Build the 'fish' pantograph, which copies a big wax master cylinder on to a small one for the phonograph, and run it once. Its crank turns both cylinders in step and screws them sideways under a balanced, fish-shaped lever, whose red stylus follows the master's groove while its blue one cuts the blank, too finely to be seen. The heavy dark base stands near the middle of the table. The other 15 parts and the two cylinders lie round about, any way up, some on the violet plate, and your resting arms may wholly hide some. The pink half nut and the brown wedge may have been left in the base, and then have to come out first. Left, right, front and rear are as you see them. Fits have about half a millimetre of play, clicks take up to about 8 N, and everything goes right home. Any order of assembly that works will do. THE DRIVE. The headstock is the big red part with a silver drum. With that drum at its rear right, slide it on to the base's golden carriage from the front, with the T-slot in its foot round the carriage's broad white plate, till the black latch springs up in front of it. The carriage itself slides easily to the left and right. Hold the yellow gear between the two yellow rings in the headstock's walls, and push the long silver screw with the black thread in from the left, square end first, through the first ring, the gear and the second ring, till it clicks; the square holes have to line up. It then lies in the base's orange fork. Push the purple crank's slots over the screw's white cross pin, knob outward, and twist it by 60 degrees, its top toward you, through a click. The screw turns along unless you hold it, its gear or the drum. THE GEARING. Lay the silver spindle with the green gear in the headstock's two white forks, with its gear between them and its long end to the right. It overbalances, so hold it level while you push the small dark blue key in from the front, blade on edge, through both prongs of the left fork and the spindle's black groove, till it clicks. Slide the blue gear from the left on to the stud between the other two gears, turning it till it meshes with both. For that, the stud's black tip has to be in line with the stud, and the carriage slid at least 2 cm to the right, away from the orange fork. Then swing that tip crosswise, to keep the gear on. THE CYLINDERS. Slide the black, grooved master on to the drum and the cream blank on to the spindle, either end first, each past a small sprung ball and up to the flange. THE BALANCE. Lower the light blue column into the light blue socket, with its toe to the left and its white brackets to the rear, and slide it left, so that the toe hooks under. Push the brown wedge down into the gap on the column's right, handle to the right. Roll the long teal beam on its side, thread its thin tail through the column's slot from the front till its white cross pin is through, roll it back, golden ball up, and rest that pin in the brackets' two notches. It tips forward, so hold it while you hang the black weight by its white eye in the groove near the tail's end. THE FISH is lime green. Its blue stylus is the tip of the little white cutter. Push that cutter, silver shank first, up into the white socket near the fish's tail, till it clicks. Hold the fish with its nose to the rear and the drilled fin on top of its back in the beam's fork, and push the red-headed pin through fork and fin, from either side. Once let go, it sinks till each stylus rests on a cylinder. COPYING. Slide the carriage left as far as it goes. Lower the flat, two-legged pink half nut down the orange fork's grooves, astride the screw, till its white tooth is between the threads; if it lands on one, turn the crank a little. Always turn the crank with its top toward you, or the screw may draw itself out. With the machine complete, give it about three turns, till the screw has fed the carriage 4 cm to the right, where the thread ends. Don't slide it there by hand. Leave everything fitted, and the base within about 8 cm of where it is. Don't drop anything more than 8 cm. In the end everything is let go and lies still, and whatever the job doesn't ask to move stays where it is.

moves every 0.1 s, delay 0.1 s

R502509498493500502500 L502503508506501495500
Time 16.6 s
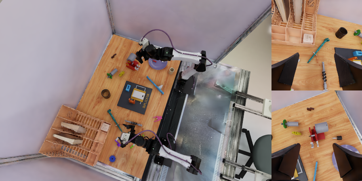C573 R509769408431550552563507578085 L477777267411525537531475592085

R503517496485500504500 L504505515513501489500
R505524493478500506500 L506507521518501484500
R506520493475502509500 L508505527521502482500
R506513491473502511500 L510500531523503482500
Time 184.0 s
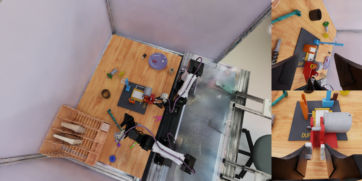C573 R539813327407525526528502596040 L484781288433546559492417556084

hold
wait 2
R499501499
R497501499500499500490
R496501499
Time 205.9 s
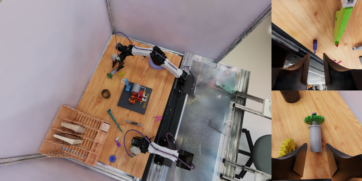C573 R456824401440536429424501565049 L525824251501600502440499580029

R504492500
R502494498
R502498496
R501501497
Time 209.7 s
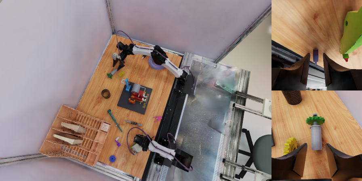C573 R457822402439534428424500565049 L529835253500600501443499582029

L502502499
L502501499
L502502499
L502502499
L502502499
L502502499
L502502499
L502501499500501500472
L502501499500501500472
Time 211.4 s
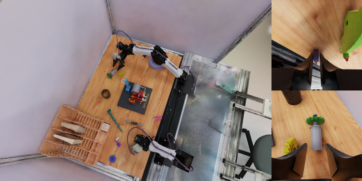C573 R457821402439534428424500565049 L529835253500600501443499582012

L496463502
L496471503
L500484501
L501488500
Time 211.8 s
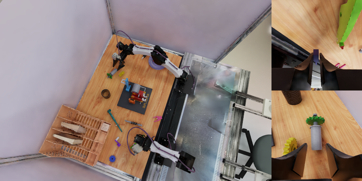C573 R457822402439534428424500565049 L529829252499600500443499582012

L497488502
L496488502
L495490503
L496493502
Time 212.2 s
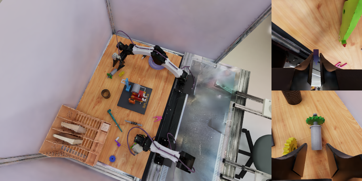C573 R457822402439534428424501565049 L530827252500600500443500582012

L498496501
hold
hold
hold
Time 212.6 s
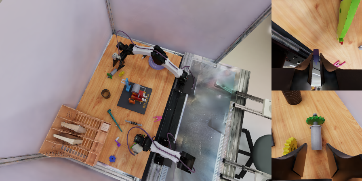C573 R457822402439534428424501565049 L529826252500600500443500582012

hold
L499492507501509500490
L500484513501517500490
L501477518501524500490
L506477518500528499490
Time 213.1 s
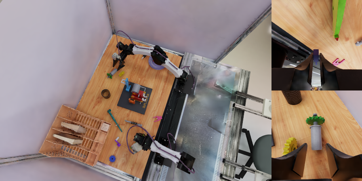C573 R457822402439534428424501565049 L528822255498600501449498586012

L509480515499529498490
L511482513498530497490
L509485512497530497490
L508486511497530498490
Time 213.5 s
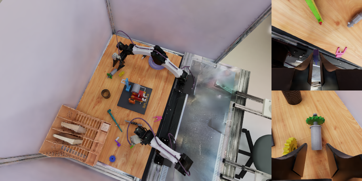C573 R457822402439534428424501565049 L529815261497600503475497597012

L506489510498530498490
L505490510498530499490
L503494509498531499490
L502496509498532499490
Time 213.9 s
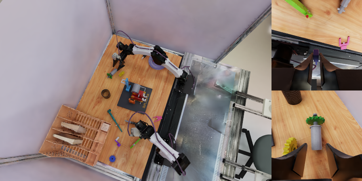C573 R457822402439534428424501565049 L530810266498600503502497600012

L500498509498532499490
L499499509499532499490
L498500511499532499490
L498501511499532500490
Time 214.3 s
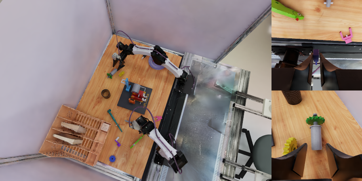C573 R457822402439534428424501565049 L530809269499600502530498595012

L497502513499533500490
L497503513500533500490
L496503515500532500490
L495503516501532501490
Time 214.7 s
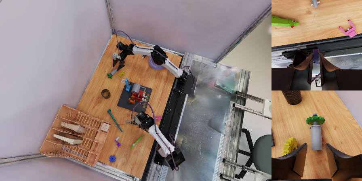C573 R457822402439534428424501565049 L530809272501600501556499583012

L495503517501533501490
L495504518501533501490
L495505520501533501490
L495505521501533501490
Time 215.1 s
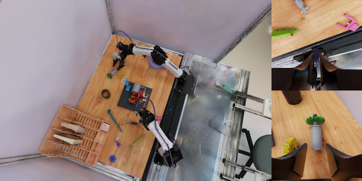C573 R457822402439534428424501565049 L530809276502600500577499564012

L495505522502532502490
L495506523502532502490
L496506524502532502490
L496507525501533501490
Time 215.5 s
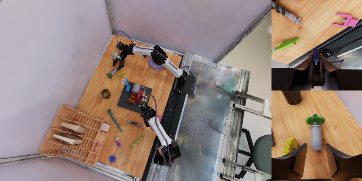C573 R457822402439534428424501565049 L530809281502600500592498539012

L497507525501533501490
L498507526502533501490
L499508526502533501490
L500508527502533501490
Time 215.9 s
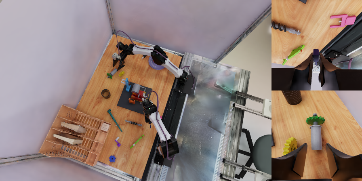C573 R457822402439534428424501565049 L530810287502600499599498511012

L500509528502532501490
L501509528502532501490
L502509529502532501490
L504509529502533501490
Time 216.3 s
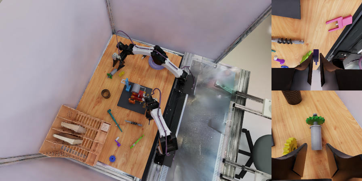C573 R457822402439534428424501565049 L531812293502600499598498483012

L505510530502533501490
L506510530502533501490
L507511530502532501490
L508511531502532501490
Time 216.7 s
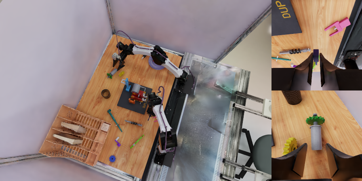C573 R457822402439534428424501565049 L533813300502600499589498455012

L509511531502533501490
L510512531501533501490
L512512531501533501490
L513512531501533501490
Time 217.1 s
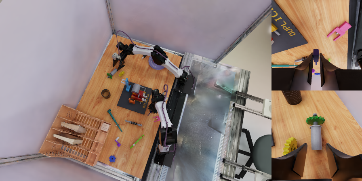C573 R457822402439534428424501565049 L535815308502600499573498432012

L515513530502533500490
L516513530502532500490
L518513530502532500490
L520514530501532500490
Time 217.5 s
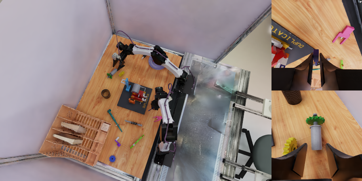C573 R457822402439534428424501565049 L540818315501600499551498414012

L522514530501533500490
L522515529501533500490
L523515528501533500490
L525515527501533500490
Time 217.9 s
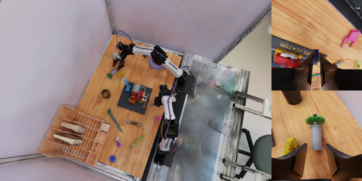C573 R457822402439534428424501565049 L545821323501600499524498403012

L527516526501533500490
L528516526501533500490
L528518524501531500490
L525518521501528500490
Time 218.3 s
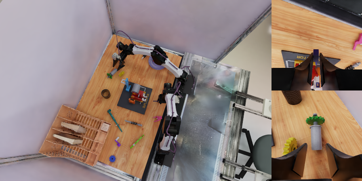C573 R457822402439534428424501565049 L553824330501600499495499400012

L522517518501524500490
L517517514501519500490
L513516512501514500490
L510517509501511500490
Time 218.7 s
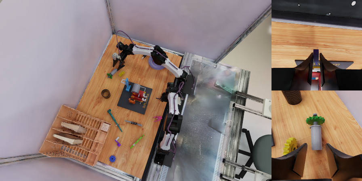C573 R457822402439534428424501565049 L558827333501600499475499403012

L508515507501508500490
L506516505501506500490
L505517503500505500490
L505520500499504500490
